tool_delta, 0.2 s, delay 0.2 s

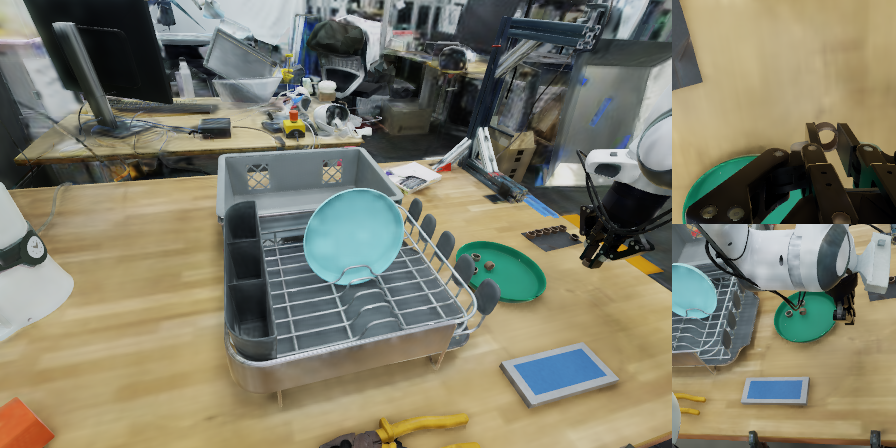R 518 396 475, 1 100 2, 16 2 -99, 19. Camera 480, 3 58 81, 100 -5 0

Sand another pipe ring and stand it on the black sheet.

R533443509497499491481
